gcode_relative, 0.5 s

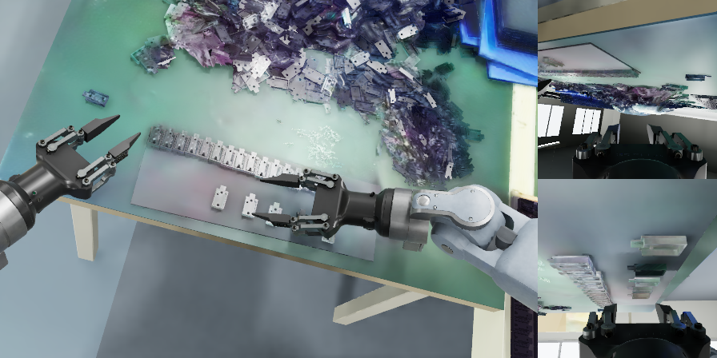R 431 -30 32, 27 86 -43, -95 30 1, 53. L 510 174 91, 66 -72 -20, 71 69 -12, 38. Camera 152 201 864, 33 -26 -90, -9 -96 25

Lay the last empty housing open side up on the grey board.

T1 G91 G1 X-20.3 Y-121.1 Z37.6 A0.0 B0.0 C0.0 S53.6
T2 G91 G1 X32.8 Y14.7 Z-8.1 A-5.3 B18.7 C37.3 S38.1
